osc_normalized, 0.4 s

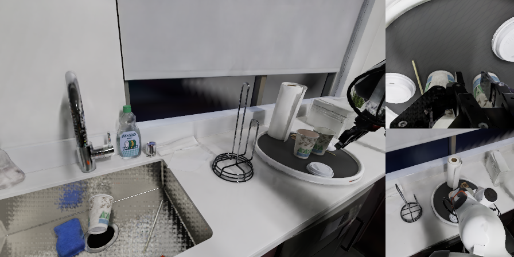R 515 -255 114, 38 5 -92, -8 100 2, 26. Camera 125 554 450, 85 -35 -40, -37 -93 5

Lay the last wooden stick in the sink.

[0.032, -0.258, -0.043, -0.006, -0.017, 0.031, 0.38]
